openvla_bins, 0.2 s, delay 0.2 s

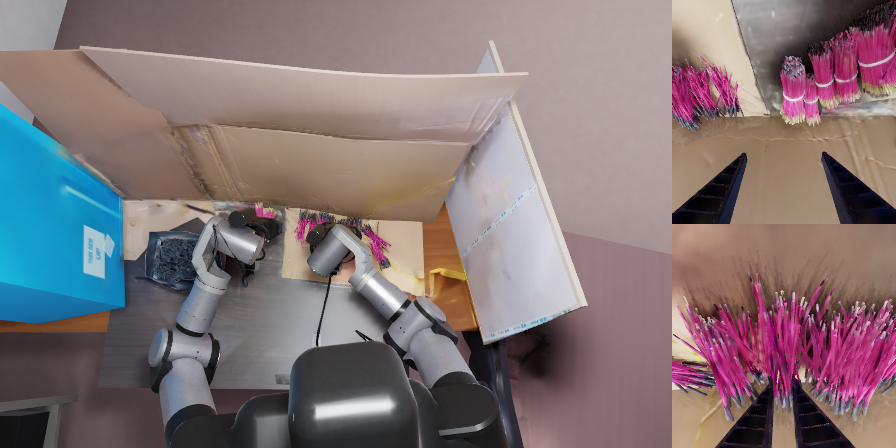R 17 8 1298, 9 -12 99, -98 -17 7, 18. L -202 -7 1195, 7 -10 99, -99 -12 6, 70. Camera 1261, -1 -32 -95

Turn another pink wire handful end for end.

128 128 128 128 128 128 34 128 128 128 128 128 128 172
